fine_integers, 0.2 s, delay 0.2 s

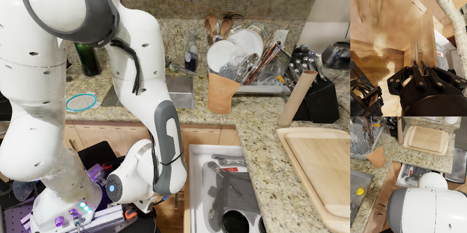R 338 -123 77, 69 12 -71, 66 -51 55, 20. Camera 83 -461 764, 45 63 -64, 82 -58 0
33760,-12303,7659,22964,13780,10303,1956

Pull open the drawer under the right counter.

33773,-12466,7809,22874,13765,10331,2633
